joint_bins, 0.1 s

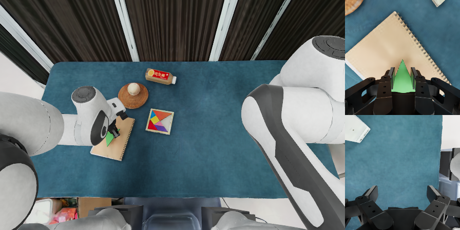R joints -1 -39 -1 -153 -1 112 46, 329 -262 308, -3 0 -100, -100 4 3, 85. L joints 13 4 -9 -158 5 162 5, 388 267 57, -1 1 -100, -78 -63 0, 27. Camera 111 -9 867, 41 2 -91, 2 -100 -1

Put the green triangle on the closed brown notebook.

128 128 128 128 128 128 128 255 128 129 128 128 129 129 127 0
